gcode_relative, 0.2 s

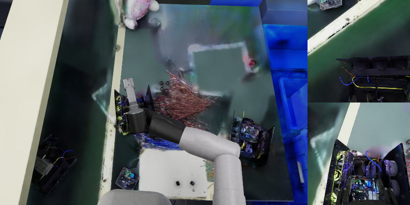R 532 71 117, 55 14 -83, 23 -97 -1, 53. L 288 408 115, -1 -30 -95, -84 52 -15, 23. Camera 77 -15 1195, 40 -1 -92, 2 -100 2

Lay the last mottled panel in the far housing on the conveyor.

T1 G91 G1 X-2.5 Y-6.9 Z10.1 A0.1 B0.2 C0.6 S54.0
T2 G91 G1 X-5.0 Y-27.2 Z7.7 A0.5 B0.9 C1.1 S23.0
